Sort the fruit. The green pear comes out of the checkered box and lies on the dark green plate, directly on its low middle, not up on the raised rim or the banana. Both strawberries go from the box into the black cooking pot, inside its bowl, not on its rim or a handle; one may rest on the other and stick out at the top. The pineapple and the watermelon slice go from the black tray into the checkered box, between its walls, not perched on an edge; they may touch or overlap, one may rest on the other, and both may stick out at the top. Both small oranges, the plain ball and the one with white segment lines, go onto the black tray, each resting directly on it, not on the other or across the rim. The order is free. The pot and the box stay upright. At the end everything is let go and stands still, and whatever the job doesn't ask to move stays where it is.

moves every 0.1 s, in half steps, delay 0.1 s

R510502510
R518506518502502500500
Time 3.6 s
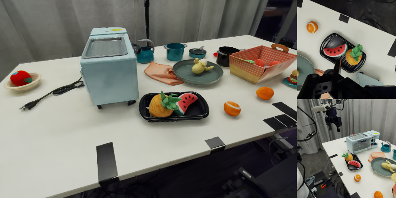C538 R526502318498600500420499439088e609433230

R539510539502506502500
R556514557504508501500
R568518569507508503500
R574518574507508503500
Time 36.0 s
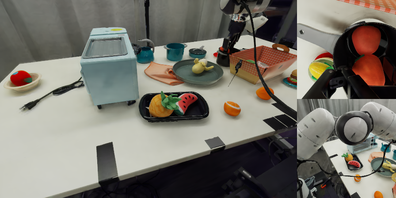C538 R606581454504599515423512438056e593480330

hold
R501498496
R501498496
R501498496
R501498496
R501498496
R501498496
R501498496
R501498496
R501500496
R501500496
R501498496
R499498496
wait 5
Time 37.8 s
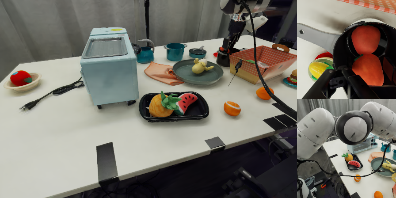C538 R606581454504599515423512438056e593480330

hold
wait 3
R502490500
R502480498
R503456487500506502500
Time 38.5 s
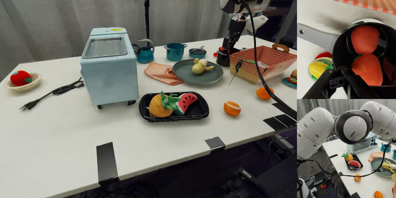C538 R606580454504599515423513438056e593478330

R505438476501512506500
R510432461503526512506
R512432450504538518506
R517446437505546523510
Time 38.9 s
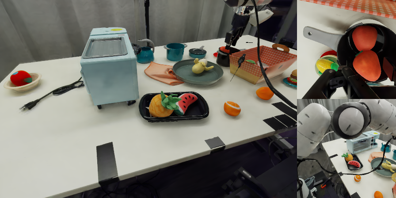C538 R608571451502599516417511445060e594471326

R521458428504550526506
R524472421504552526508
R528482420504552528500
R528490420502552528508
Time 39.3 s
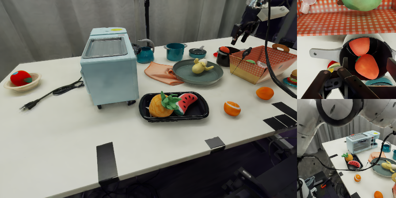C538 R612566442495598519406502467070e595461320

R530494420502552528500
R530498422500552529508
R528498424500552529500
R527500428500552529508
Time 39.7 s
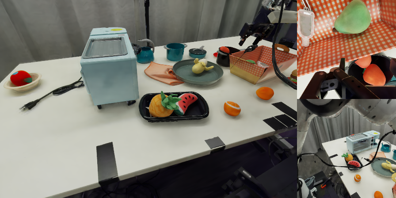C538 R618566431487597522401489492079e598453313

R524500433500550529500
R513498454501536522500
R508498463500532520500
R504498472500528518500
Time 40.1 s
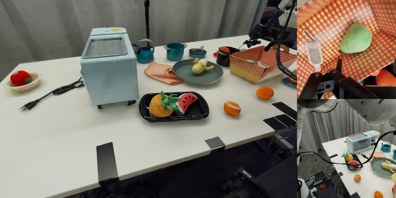C538 R623568421481595525403478513083e601448308

R503500477500526516500
R504500483501524514500
R502496491503518512500
R500498498502514510506
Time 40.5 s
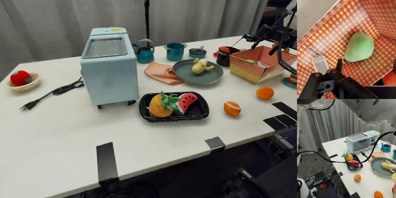C538 R625569417478594526407472524083e602447306

R497500503502510508506
R497504505502510508505
R497506505502510508500
R497508507502510508500
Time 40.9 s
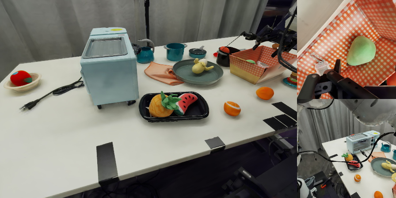C538 R625571415477593527409469528088e603446306

R498504509501506506500
R499500513
R498496517
R496494519
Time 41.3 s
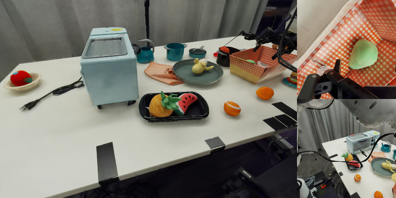C538 R625572413476593527410468530088e603446306

R496494519
R498494519
R500494516
R501498512
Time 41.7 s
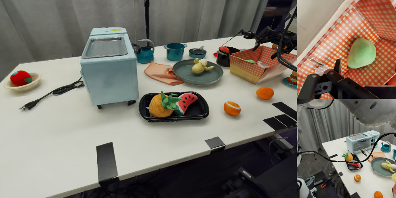C538 R624571414475593528410467529088e603446306

R502502508
R501504504
R500506502
R500506502
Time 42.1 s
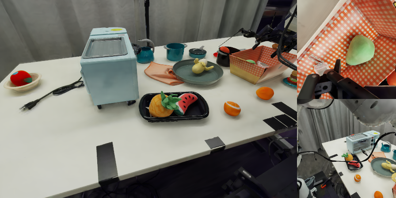C538 R625570416475593528411467530088e604446306

R500506502
R500506502
hold
hold
hold
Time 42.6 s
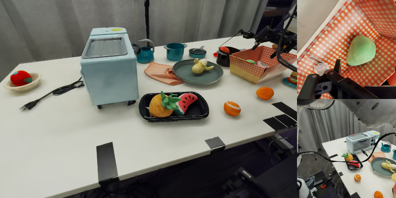C538 R625571416475593528411467530088e604447306

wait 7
R498506500
R497514505498502500500
R490536512496506499500
R484556520494508499500
R479572525494508499500
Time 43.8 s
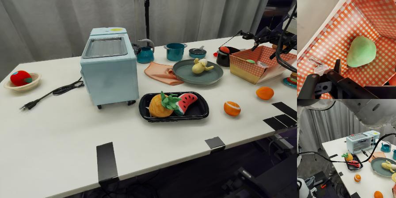C538 R624574416475593527411467532088e604449308

R478582531496508499500
R483580532500506498500
R487574534
R490562531
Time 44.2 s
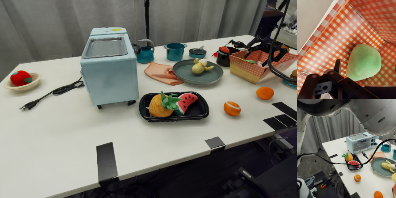C538 R620585418474594524413467536088e603454314

R494550528
R497534523
R500524518
R501514516
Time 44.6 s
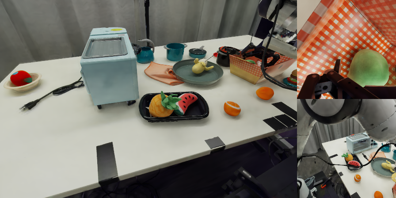C538 R619591421475594524413467536088e603458318

R503508512
R504506509
R504504509
R504502507503500495460
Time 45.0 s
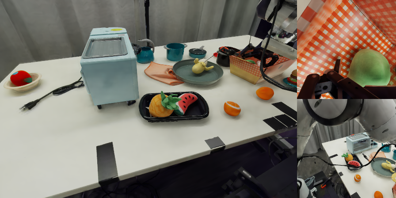C538 R619591421475594524413467536088e603459319

R504500507503500495460
R501498506503498497460
R501496504502498498460
R501494504502498498460
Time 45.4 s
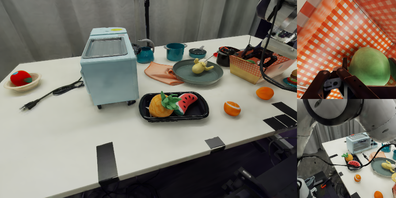C538 R619591422475594525413467536059e603459319

R500494502502498498460
R505486495502498498460
R508476490502498498460
R517450482502498498460
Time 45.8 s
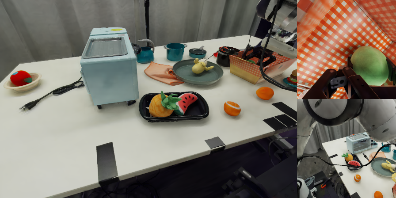C538 R619590422475593525413467536054e603458318

R523424473
R523416466
R517416457
R507440458
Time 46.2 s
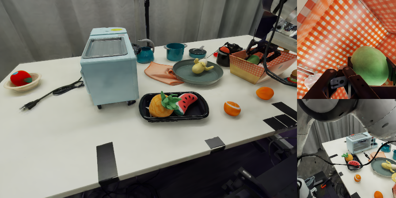C538 R623582423476593528413467535054e603455315

R500464461
R496482464
R497492468493500497490
R497494470493500497490
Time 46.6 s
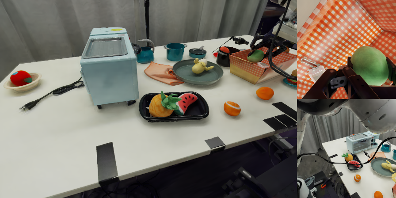C538 R623578421475593528413466535054e603452312

R496492474
R497490478
R497490484
R498492490
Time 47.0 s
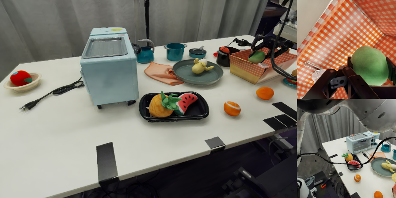C538 R623577418476594526412468536054e603451311

R499498496
hold
R501504504
R501504504
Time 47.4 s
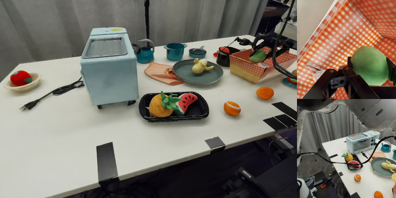C538 R623577417476594525412468536054e603450310

R501504506
R501504506
R501504506
R501504506
R501504506
R501504506
R504492501
R508480498
R508452490
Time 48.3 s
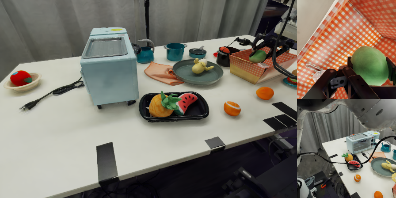C538 R623576417476594525412468536053e603450310

R506426480
R487408470500496502490
R469400462500492500490
R443412453500490500490
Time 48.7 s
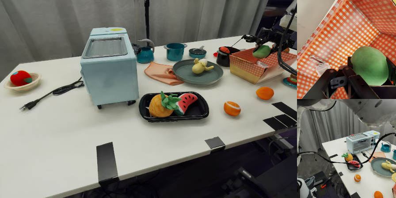C538 R624567417477594525411469535053e602446305

R423428447500488498490
R409450448500488498490
R405464449498486498490
R404476453498486498490
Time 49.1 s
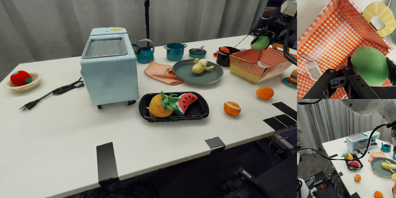C538 R614559413477595523409471530053e600441298

R407482457500488498490
R406488461500488498490
R406492465501488496490
R407496469501488496490
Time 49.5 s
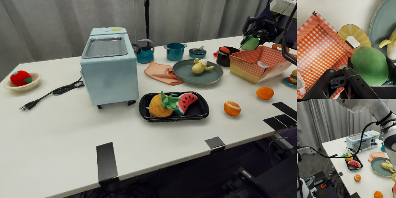C538 R598558408476595518407472523053e596438294

R406498472501488496490
R408504473502488498490
R409510477503488497490
R414520480503488497490
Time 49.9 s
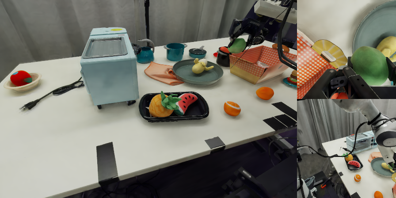C538 R585559405477596516405474518053e593437293

R416528482503488497490
R424544488502488498490
R431558495501488496490
R443574502501492496490
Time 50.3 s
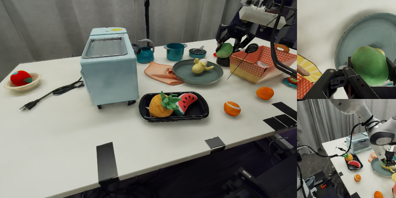C538 R570564402476596513404475511053e590439294

R453586510503494497490
R465592516
R472588521
R480570523
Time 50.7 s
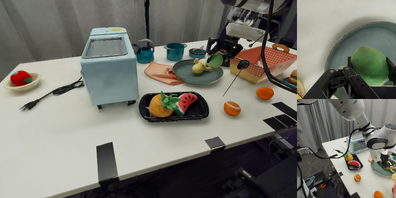C538 R565576401479597512403477509053e587443300

R483556526
R487544525505498503490
R487538523505498503490
R488532521505498505490
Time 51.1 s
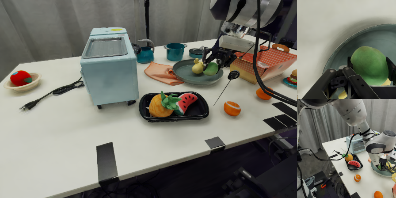C538 R563584402479597512403478510053e585446305

R490528521505496505490
R492522518505496505490
R494520518505496503490
R494520518507496503490
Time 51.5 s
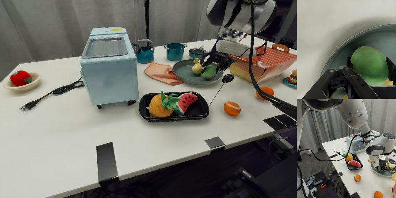C538 R562588403479597511403478510053e584449308

R492520518507496505490
R491520516505496505490
R493514514505498505490
R495508515505498503490
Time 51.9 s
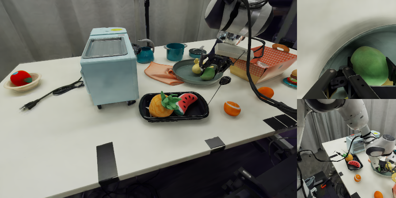C538 R562590403479597512403478510053e584450309

R497504515505498503490
R497502513505496503490
R496502511505496503514
R496502511505496503513
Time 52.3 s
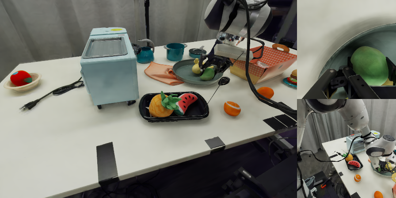C538 R562591404479597512403478510053e584451310

R498502509505498503513
R499502506503498503508
R499502504
hold
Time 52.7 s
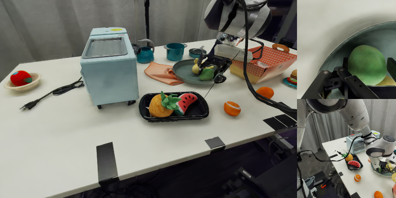C538 R561591405477596513403476508067e584451310

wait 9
R503490497
R505480495
R508456490
R513432483
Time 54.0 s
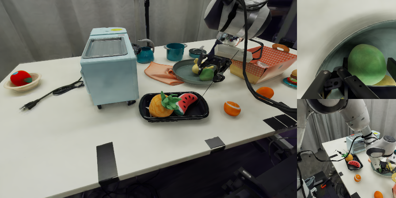C538 R561591405477596514403476508067e584451309

R509412467497506497500
R505402446493512495500
R490406424488518492500
R476416409486524493500
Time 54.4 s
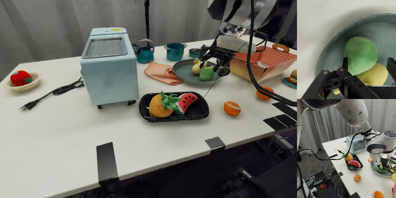C538 R561581405477596515404476510067e585447305

R466432399484526491500
R463446396484528491500
R460460394483528489505
R461468396485530489505
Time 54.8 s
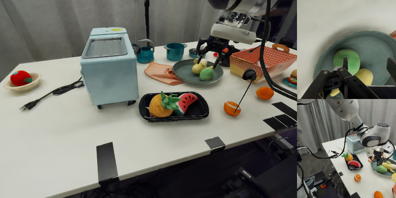C538 R553572394482598511405480523068e583440294

R459474398485530489505
R460478400487530488500
R459482405487530488500
R459484407487530488500
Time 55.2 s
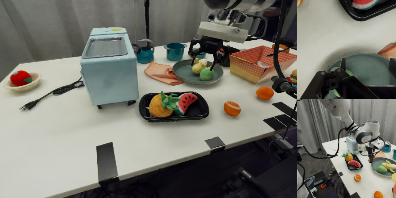C538 R544570383487599508408485536072e582437288

R459486407487532488500
R460488409489532488500
R460490409491532488505
R463490414491530488505
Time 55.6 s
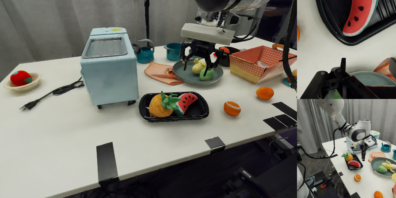C538 R535570372492600504413491549074e580435284

R479490431494522489500
R485492440494520489500
R492494446494518491500
R493496450494518491500
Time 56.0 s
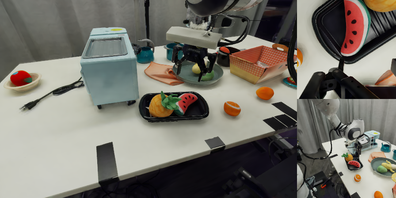C538 R528571365495600502418495557078e579435281

R494496452496516491500
R499494459496514491500
R502498465498510492500
R506500470498510492500
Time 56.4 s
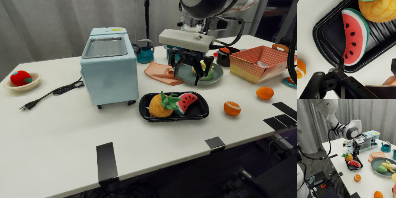C538 R525571361497600501421497561078e578435281

R508502472498508492500
R506504472498508492500
R506506472498508492500
R507506476499508494500
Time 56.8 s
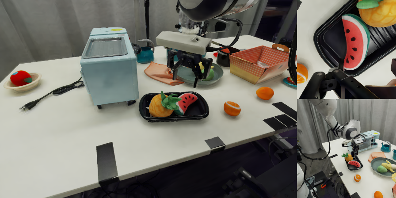C538 R524572359498600500422498562078e578435280

R510504481499506494500
R511502485499504494500
R512502489501504494500
R512502489501504494500
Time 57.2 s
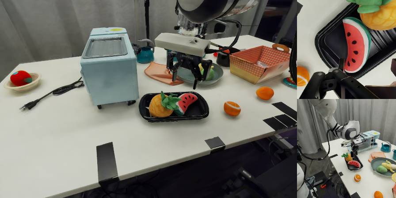C538 R524573357498600500422499563078e578435280

R512502489501504494500
R510500490499504496500
R506498490
R505496495
